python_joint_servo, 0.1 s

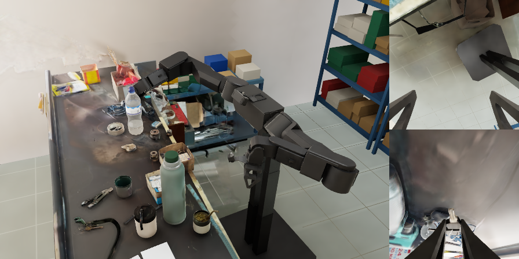R joints -108 63 116 -82 42 75 -30, 565 -544 55, 17 -31 -93, 89 46 0, 19. L joints 144 -84 -130 145 103 28 -87, 333 295 126, 11 -7 -99, -52 -85 0, 99. Torso joints 13. Base. Camera 1036 1233 1156, -36 -74 -56, -90 44 0
right.servo_j([-1.881, 1.098, 2.029, -1.424, 0.728, 1.317, -0.515])
right.gripper.move(0.019)
left.servo_j([2.519, -1.464, -2.266, 2.531, 1.789, 0.493, -1.515])
left.gripper.move(0.099)
torso.move(0.013)
base.move(0.000, 0.000, 0.000)

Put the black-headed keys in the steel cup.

right.servo_j([-1.929, 1.134, 2.029, -1.483, 0.728, 1.303, -0.555])
right.gripper.move(0.007)
base.move(0.000, 0.000, 0.002)
